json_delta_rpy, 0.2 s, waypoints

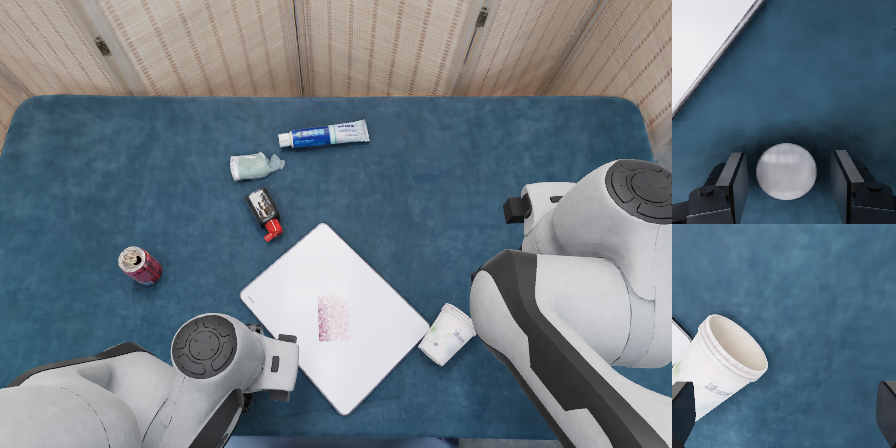R 422 -251 184, -1 0 -100, 11 -99 0, 85. L 291 144 22, 0 0 -100, -100 3 0, 40. Camera 230 -7 868, 38 4 -93, 7 -100 -1

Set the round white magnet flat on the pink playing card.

{"right": {"position": {"x": -0.1, "y": 0.0, "z": 0.0}, "rotation": {"roll": 0.0, "pitch": 0.1, "yaw": 0.0}, "grip": 1.00}, "left": {"position": {"x": 1.0, "y": 0.2, "z": -1.0}, "rotation": {"roll": 0.0, "pitch": 0.0, "yaw": 0.5}, "grip": 0.39}}
